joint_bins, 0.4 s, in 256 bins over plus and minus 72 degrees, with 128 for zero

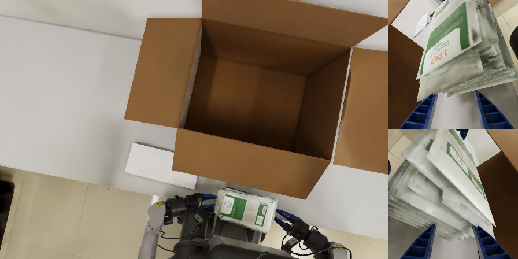R joints 36 -38 1 -105 58 -64 -81, 152 -157 121, 35 89 -29, 65 -1 76, 49. L joints 34 34 3 -112 -71 -69 58, 154 140 122, 26 -90 -35, -78 2 -62, 49. Camera 371 249 1450, 8 3 -100, 19 -98 -2

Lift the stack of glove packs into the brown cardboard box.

139 119 117 103 122 131 144 124 135 136 140 107 137 127 112 126
